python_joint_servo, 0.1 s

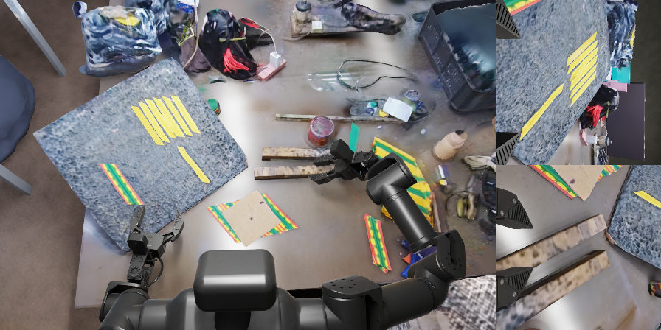R joints -31 -66 35 -97 -32 31 56, 504 -285 94, 24 58 -78, 91 -41 -2, 51. L joints 48 13 11 -143 15 16 -3, 373 242 138, 95 -12 -28, -13 -99 0, 108. Camera -18 -29 1301, 41 -1 -91, -3 -100 0
right.servo_j([-0.536, -1.159, 0.616, -1.689, -0.561, 0.544, 0.973])
right.gripper.move(0.051)
left.servo_j([0.837, 0.225, 0.185, -2.501, 0.256, 0.279, -0.051])
left.gripper.move(0.108)

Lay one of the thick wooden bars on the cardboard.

right.servo_j([-0.666, -1.068, 0.697, -1.483, -0.393, 0.369, 1.197])
right.gripper.move(0.052)
